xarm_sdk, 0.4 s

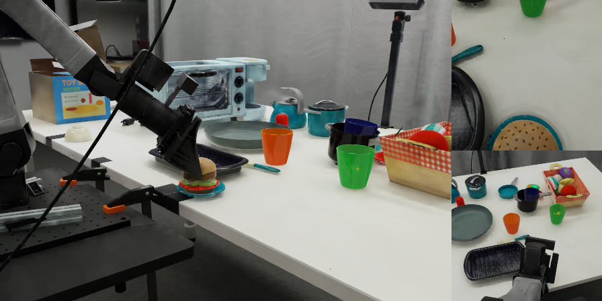R 307 -156 52, 69 -40 -60, -50 -87 0, 73. Camera -220 -892 328, 62 74 -26, 77 -64 0
arm.set_servo_cartesian([307.1, -156.2, 52.2, 179.8, -53.1, -29.6])
arm.set_gripper_position(837)

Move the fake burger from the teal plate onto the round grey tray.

arm.set_servo_cartesian([315.7, -159.4, 56.4, 179.5, -54.4, -28.4])
